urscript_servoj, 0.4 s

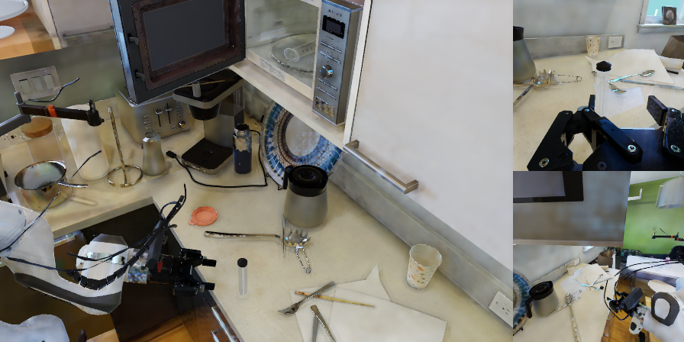R joints -3 -27 50 -164 -90 128 -34, 422 126 121, 87 -44 -20, -45 -89 2, 75. Camera 176 -581 1032, 37 70 -60, 88 -47 0
servoj([-0.0608, -0.4774, 0.8734, -2.8591, -1.5631, 2.2270, -0.5964])
rq_move(38)

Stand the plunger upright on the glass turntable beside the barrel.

servoj([-0.1238, -0.3323, 0.9601, -2.7981, -1.6329, 2.1103, -0.5063])
rq_move(39)
